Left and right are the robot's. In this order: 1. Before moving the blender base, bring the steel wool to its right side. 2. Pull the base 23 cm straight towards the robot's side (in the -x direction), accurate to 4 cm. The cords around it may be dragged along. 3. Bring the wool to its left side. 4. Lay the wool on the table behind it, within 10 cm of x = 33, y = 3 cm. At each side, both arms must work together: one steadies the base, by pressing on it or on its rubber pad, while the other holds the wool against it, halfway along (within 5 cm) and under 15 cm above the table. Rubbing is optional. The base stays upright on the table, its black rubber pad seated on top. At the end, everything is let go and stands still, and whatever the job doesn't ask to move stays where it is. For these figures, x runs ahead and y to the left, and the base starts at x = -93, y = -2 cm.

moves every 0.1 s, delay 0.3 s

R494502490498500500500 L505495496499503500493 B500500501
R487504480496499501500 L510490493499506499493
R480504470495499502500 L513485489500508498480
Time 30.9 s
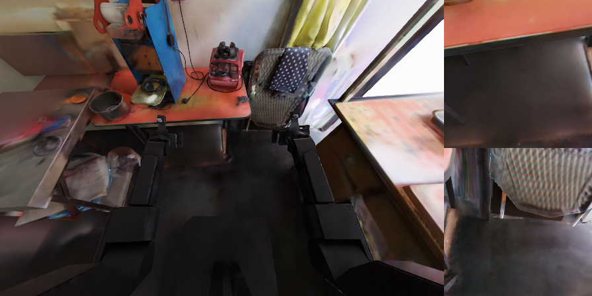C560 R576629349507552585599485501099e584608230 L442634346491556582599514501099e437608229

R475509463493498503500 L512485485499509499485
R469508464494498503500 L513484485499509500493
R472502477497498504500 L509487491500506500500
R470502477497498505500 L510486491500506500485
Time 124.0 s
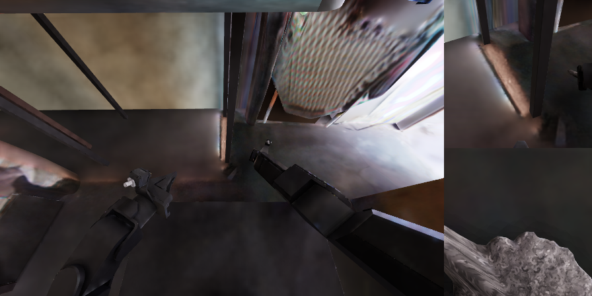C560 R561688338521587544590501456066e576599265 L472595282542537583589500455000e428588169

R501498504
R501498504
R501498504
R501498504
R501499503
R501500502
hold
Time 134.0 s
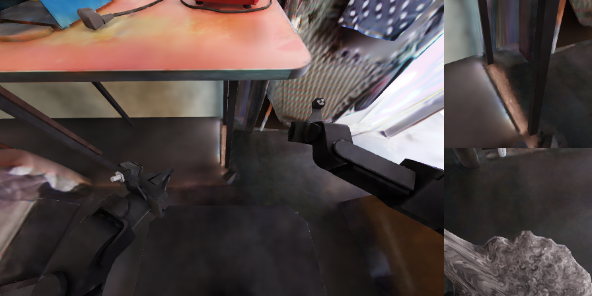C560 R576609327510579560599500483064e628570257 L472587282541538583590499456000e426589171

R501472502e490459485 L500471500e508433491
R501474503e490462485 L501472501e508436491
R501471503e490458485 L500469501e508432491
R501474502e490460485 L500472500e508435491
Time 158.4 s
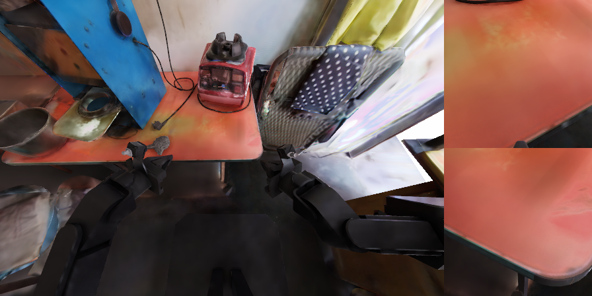C560 R534600293458551575587501549000e625575255 L467594295545542579587499451000e420594186

R498471503e500446490 L503468500e512441488
R499471503e500442490 L502467499e513437487
R500475502e500445490 L501470499e513439487
R499470503e500441490 L501466499e513435487
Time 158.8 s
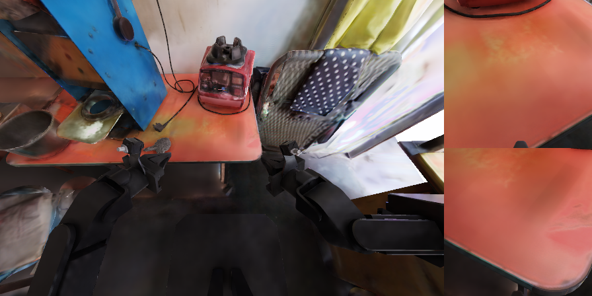C560 R533596294457550575587501549000e625574256 L467591295545541579587499451000e418594187

R500473503e500444490 L501469499e513439487
R499468503e500440490 L502465499e513435487
R499472503e500443490 L502468499e513437487
R498474503e500446490 L502470499e513441487
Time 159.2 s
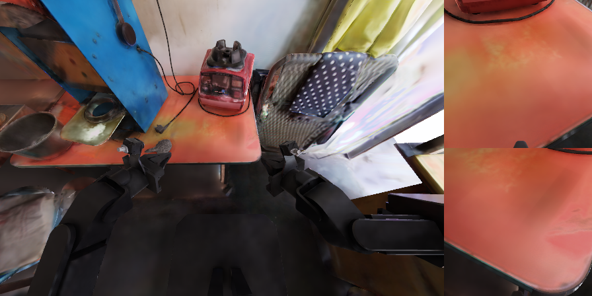C560 R533596294457550575587501549000e625574256 L467591295545541579587499451000e418594187

R499471503e500442490 L502467499e513437487
R500474503e500445490 L501470499e513439487
R499470503e500441490 L501466499e513436487
R500473503e500444490 L501469499e513439487
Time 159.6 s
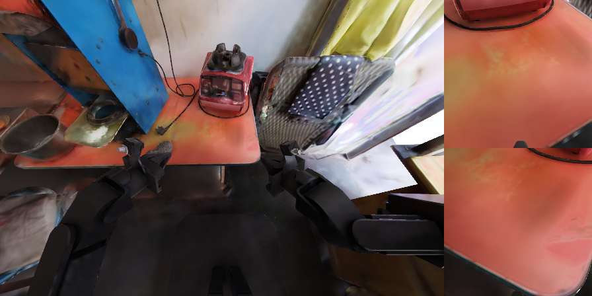C560 R533596294457550575587501549000e625574256 L467591295545541579587499451000e418594187

R499468504e500440490 L502465499e513435487
R499472503e500443490 L502468499e513438487
R499474504e500446490 L502471499e513441487
R499470503e500442490 L502467499e513437487
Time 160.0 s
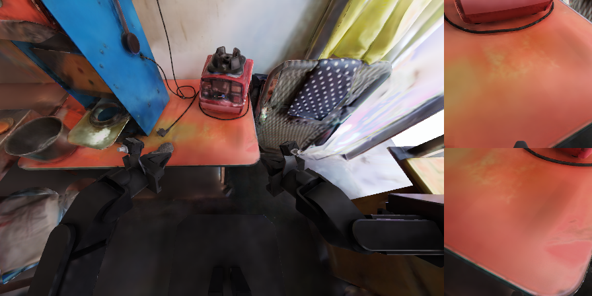C560 R533596293457551575587501549000e625574256 L467591295545541579587499451000e418594187

R500475503e500445490 L501471499e513440487
R499469504e500441490 L501466499e513435487
R500473503e500444490 L501469499e513439487
R499468504e500440490 L502465499e513435487
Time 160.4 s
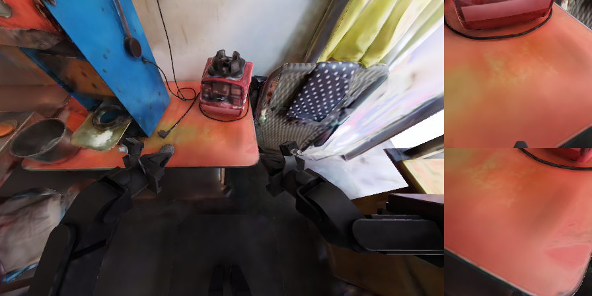C560 R533596293457550575587501549000e625574256 L467591295545541579587499451000e418594187

R499472503e500443490 L502468499e513438487
R499474504e500446490 L502470499e513440487
R499470504e500442490 L502467499e513437487
R500474503e500445490 L501471499e513440487
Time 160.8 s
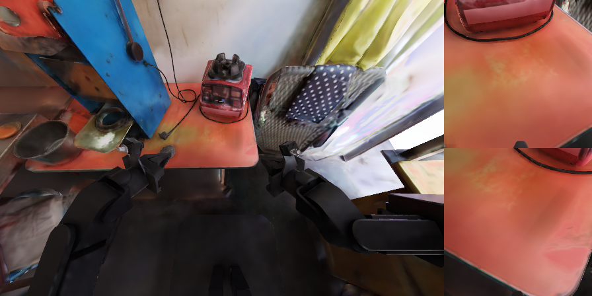C560 R533597293457551575587501549000e625574256 L467591295545541579587499451000e418594187

R499469504e500441490 L501467499e513436487
R500472504e500444490 L501470499e513438487
R499467504e500440490 L501466499e513435487
R500471504e500443490 L501469499e513438487
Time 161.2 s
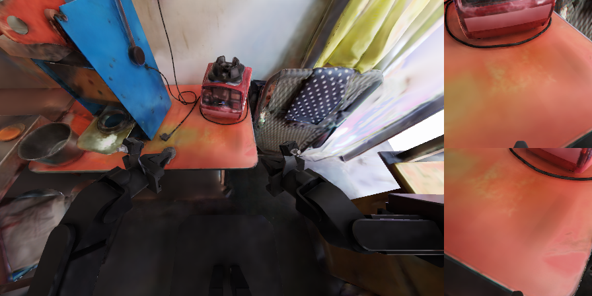C560 R533597293457551575587501549000e625574256 L467591295545541579587499451000e418594187

R499474504e500446490 L502471499e513441487
R499470504e500442490 L502467499e513437487
R500474503e500445490 L501471499e513439487
R499469504e500441490 L501466499e513435487
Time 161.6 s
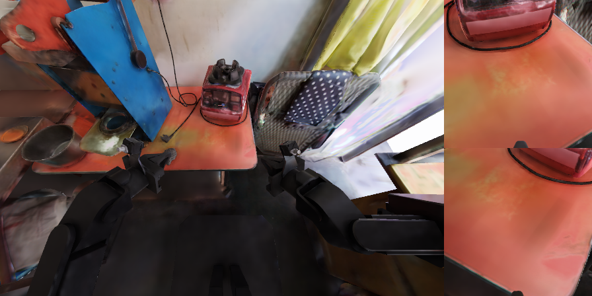C560 R533596293457550575587501549000e625574256 L467591295545541579587499451000e418594187

R500473504e500444490 L501470499e513439487
R499468504e500440490 L501465499e513434487
R500472503e500443490 L501469499e513438487
R499474504e500446490 L502471499e513441487
